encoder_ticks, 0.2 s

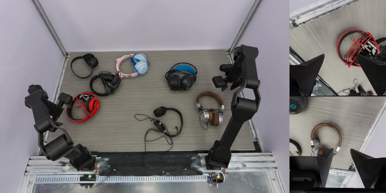R joints -16 118 109 -87 2 -25, 352 -414 139, -12 0 -99, 16 -99 -2, 45. L joints 37 81 58 -61 11 -31, 221 432 111, 20 -9 -98, 90 -37 22, 86. Camera -171 9 960, 51 2 -86, 0 -100 -2
1863,3391,3287,1056,2067,1759,45,2474,2968,2709,1355,2177,1700,86

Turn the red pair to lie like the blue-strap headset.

1863,3391,3287,1056,2067,1759,45,2496,2975,2699,1346,2183,1680,86
